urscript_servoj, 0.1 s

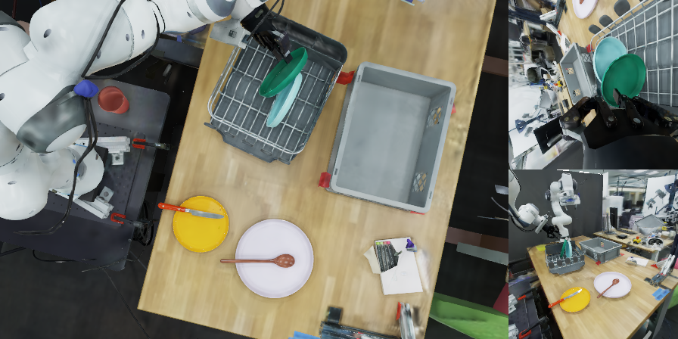R joints 31 24 23 -109 -67 121 28, 511 422 254, 63 -30 -71, -65 30 -70, 35. Camera 523 59 1207, -1 6 -100, 97 24 0
servoj([0.5479, 0.4234, 0.3976, -1.9077, -1.1629, 2.1102, 0.4912])
rq_move(154)

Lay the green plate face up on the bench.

servoj([0.5530, 0.4322, 0.4002, -1.8953, -1.1735, 2.0877, 0.5014])
rq_move(152)
